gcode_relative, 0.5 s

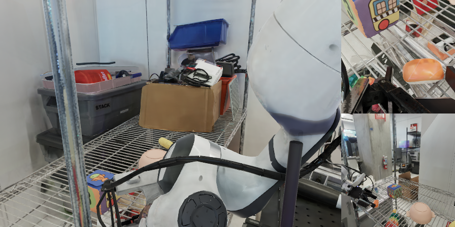R 593 175 22, 60 -51 -62, -65 -76 0, 77. Camera 305 617 469, 41 -85 -31, -90 -44 0

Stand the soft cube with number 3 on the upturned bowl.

G91 G1 X-1.0 Y-5.2 Z43.9 A5.9 B2.9 C-5.6 S88.0
